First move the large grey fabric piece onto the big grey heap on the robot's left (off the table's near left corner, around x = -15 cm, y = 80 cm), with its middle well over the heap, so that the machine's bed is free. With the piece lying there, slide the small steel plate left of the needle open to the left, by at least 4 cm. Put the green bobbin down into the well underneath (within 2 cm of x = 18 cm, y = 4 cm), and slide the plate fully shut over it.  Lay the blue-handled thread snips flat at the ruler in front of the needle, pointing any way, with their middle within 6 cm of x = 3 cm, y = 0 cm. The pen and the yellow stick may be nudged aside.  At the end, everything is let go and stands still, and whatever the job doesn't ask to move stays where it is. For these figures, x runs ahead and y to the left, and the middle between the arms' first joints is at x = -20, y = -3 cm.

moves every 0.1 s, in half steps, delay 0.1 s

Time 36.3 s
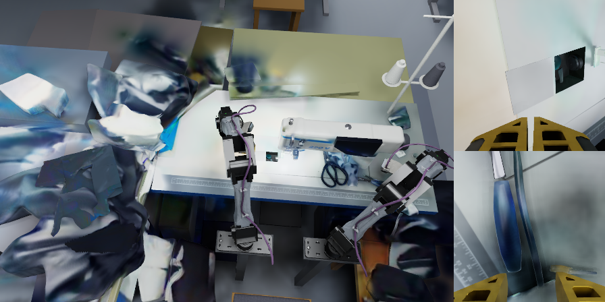C561 R664825397482596522549489587029 L529829432555584499582446484000

R476490495500494511500
R477490497500494511500
R478492499500496511500
R483492501502498510500
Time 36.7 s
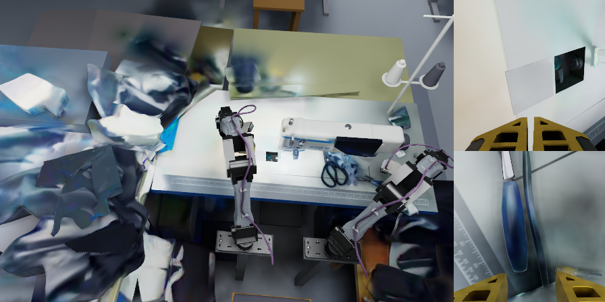C561 R662825396479596520547492588029 L529829432555584499582446484000

R486494504503498507500
R489496505504500505500
R495498504
R497498503
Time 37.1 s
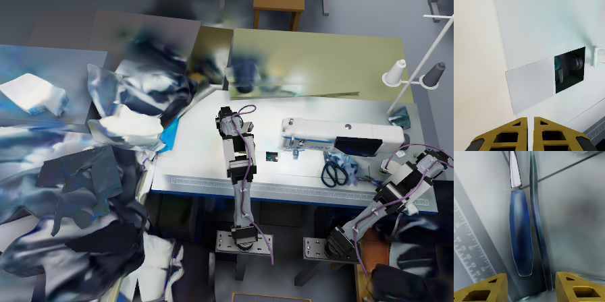C561 R661824396476595521547492588029 L529829432555584499582446484000

hold
hold
hold
hold
